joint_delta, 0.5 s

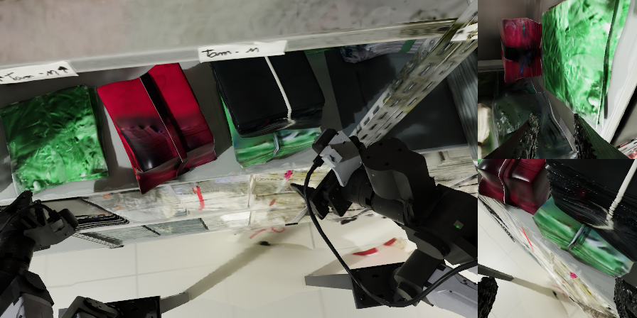R joints 38 51 44 -33 -3 -3, 223 -123 206, 56 51 -65, 67 -74 0, 94. L joints 49 52 13 6 40 108, 252 428 121, 91 4 -42, -41 -11 -90, 31. Camera 54 33 824, 31 -4 -95, -13 -99 0

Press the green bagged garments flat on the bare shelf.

done
